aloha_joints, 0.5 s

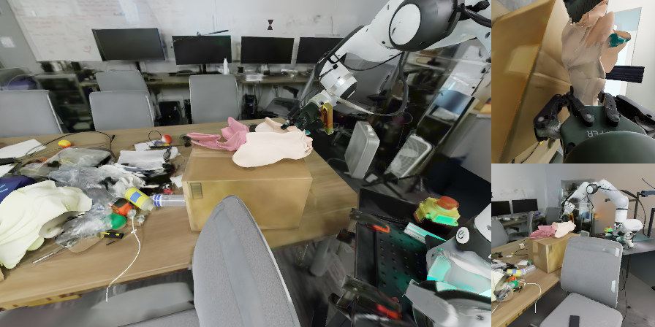R joints -42 51 -13 -86 66 89 -54, 540 -322 373, 45 78 -42, 19 38 91, 53. Camera 336 431 764, 37 -72 -59, -88 -47 3
[-0.727, 0.885, -0.230, -1.493, 1.145, 1.559, -0.950, 0.64]

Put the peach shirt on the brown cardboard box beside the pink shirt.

[-0.747, 0.936, -0.214, -1.451, 1.169, 1.551, -0.975, 0.16]
